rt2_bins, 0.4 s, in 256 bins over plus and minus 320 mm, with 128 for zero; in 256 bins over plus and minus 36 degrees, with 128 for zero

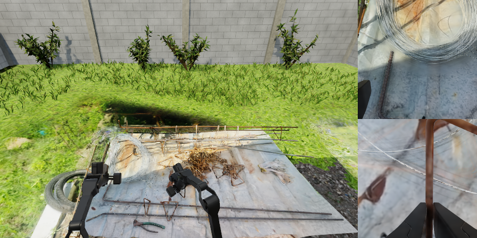R 413 -103 67, 29 21 -93, 60 -80 0, 4. L 361 311 276, 77 -1 -64, -1 -100 0, 86. Camera -446 -78 1193, 84 -3 -54, -4 -100 0

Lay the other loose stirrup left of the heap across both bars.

0 122 123 134 123 130 116 255 128 128 128 128 128 128 0
